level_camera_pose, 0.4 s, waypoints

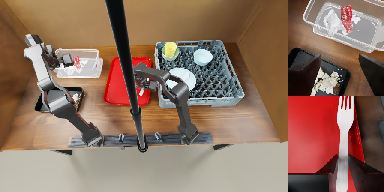R -22 811 513, 11 96 24, 96 -4 -28, 13. L -488 633 545, -17 87 47, 94 1 34, 60. Camera 859, -2 87 48, 100 2 0
R495703378511596524596496472013 L378658386483587547594501534060

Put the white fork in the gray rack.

R506680378510596525595498470000
